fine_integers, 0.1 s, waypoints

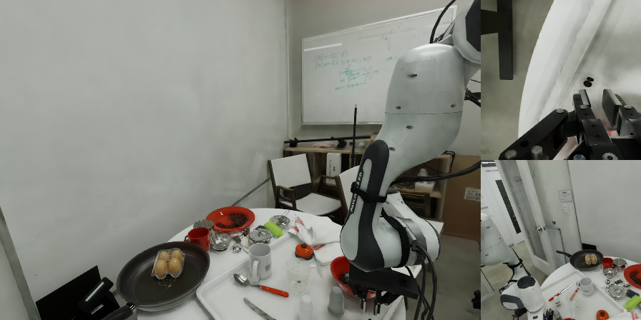R 430 -56 43, -1 0 -100, 99 11 -1, 22. Camera 422 545 606, 53 -81 -24, -84 -54 -6
42959,-5642,4269,-20968,-23300,27,2171

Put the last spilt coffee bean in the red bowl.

42957,-5461,2660,-20950,-23349,62,2233
